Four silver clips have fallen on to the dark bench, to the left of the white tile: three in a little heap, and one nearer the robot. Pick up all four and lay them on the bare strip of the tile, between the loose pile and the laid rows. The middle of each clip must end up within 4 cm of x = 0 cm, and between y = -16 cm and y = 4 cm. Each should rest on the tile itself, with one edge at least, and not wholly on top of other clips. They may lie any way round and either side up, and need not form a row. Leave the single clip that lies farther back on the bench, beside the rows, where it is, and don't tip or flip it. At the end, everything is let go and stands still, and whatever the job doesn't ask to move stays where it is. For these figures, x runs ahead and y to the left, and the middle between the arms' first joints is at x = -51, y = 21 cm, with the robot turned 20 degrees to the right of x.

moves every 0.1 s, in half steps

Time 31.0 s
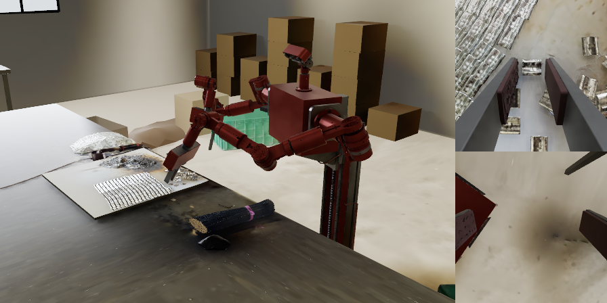C519 R462685798481598488416490554094e474662847 L435683691456587523546500589025e525636642

L503488499
L506478496499500497500
L520468480498500495500
L533458468496500494500
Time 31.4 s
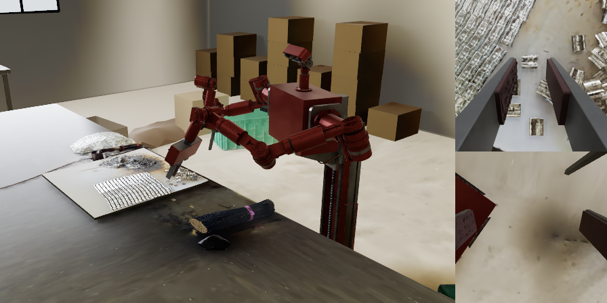C519 R462685798481598488416490554094e474662847 L438678690458588521547501588025e525634640

L550464450496500492500
L564472436495500490500
L569480434495500490500
L571488430495500490500
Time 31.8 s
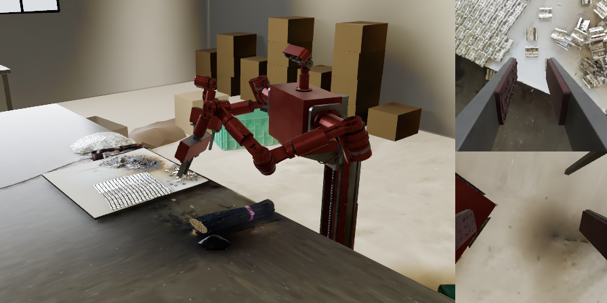C519 R462685798481598488416490554094e474662847 L452672677464591518547501588025e526635629

L561494439495500492500
L551496449496500492500
L538500461498500495500
L525500473497500497500
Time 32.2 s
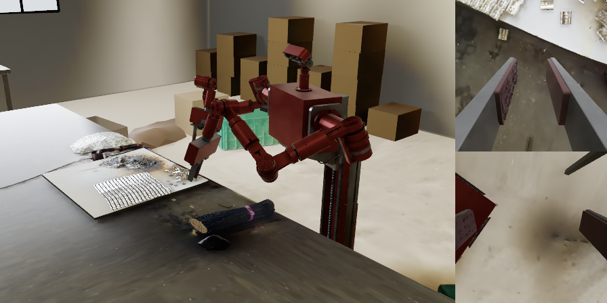C519 R462685798481598488416490554094e474662847 L462671667468593516547501588025e528638620

L513500488
hold
hold
hold
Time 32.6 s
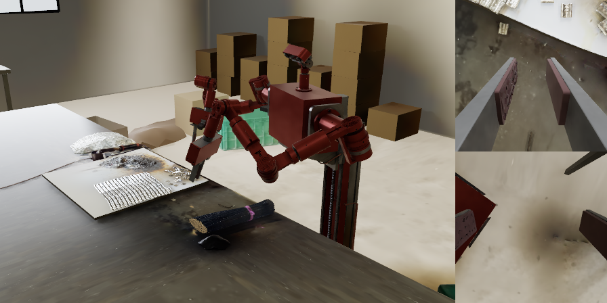C519 R462685798481598488416490554094e474662847 L463671666469594516547501588025e528638619

hold
hold
hold
hold
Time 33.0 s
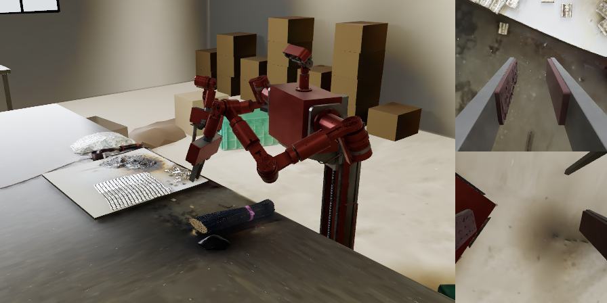C519 R462685798481598488416490554094e474662847 L463671666469594516547501588025e528638619

hold
hold
hold
hold
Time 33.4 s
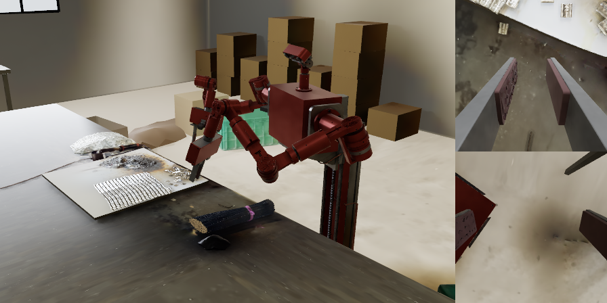C519 R462685798481598488416490554094e474662847 L463671666469594516547501588025e528638619

hold
hold
hold
hold
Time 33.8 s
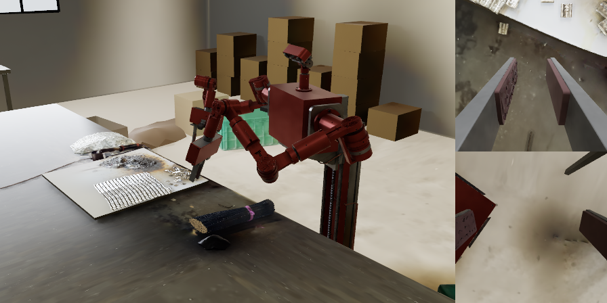C519 R462685798481598488416490554094e474662847 L463671666469594516547501588025e528638619

done
